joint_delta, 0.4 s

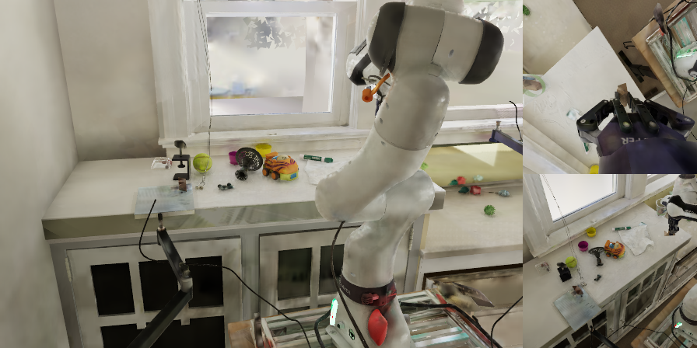R joints -3 -29 -26 -141 -15 113 -68, 344 -218 106, -1 -2 -100, -76 65 0, 21. Camera -773 439 523, 91 -23 -36, -24 -97 0

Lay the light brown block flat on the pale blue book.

R508455567455531491621479
